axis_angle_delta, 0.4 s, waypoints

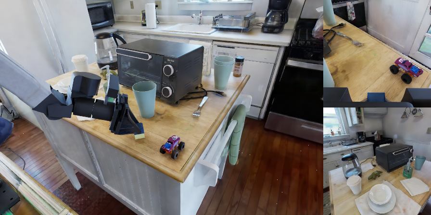R 349 -232 48, 62 -67 -41, -73 -68 -1, 29. Camera 7 -555 423, 70 46 -54, 52 -85 -5

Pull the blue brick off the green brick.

position: -0.9 0.4 -1.4; rotation: 0.17 0.55 0.82 1.3; gripper: 1.5
